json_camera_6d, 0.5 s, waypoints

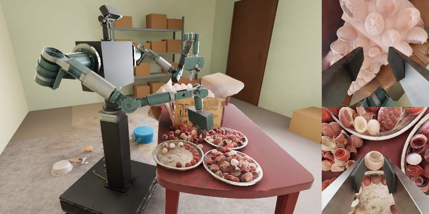R 230 156 1008, 18 88 43, 50 30 -81, 29. L 238 -208 1303, 0 94 34, -82 19 -53, 40. Camera 578, 0 -94 -34
{"right": {"position": [0.230, 0.156, 1.008], "rotation": [0.848, -0.365, 0.385, 0.498, 0.296, -0.815], "gripper": 0.029}, "left": {"position": [0.238, -0.208, 1.303], "rotation": [0.569, 0.284, -0.772, -0.823, 0.194, -0.535], "gripper": 0.040}}

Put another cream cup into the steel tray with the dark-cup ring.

{"right": {"position": [0.115, 0.155, 0.961], "rotation": [0.950, -0.244, 0.195, 0.276, 0.362, -0.890], "gripper": 0.026}, "left": {"position": [0.238, -0.208, 1.303], "rotation": [0.569, 0.284, -0.772, -0.823, 0.194, -0.534], "gripper": 0.040}}
